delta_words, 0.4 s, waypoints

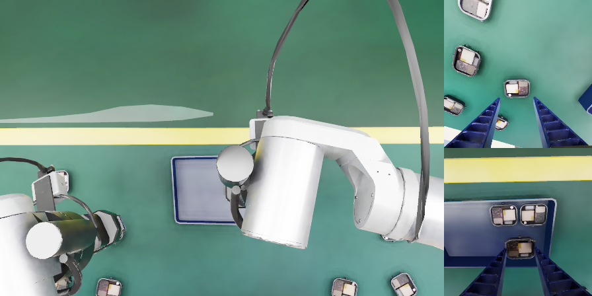R 62 656 -6, 0 100 1, 100 0 2, 44. L -215 664 -80, 0 100 -1, 88 0 47, 52. Camera 709, -1 99 11, 100 1 0

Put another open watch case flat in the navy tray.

R right 8 down 7 away 2 tipnear 1 cw 2 close 12 L down 19 near 1 tipaway 0 open 1
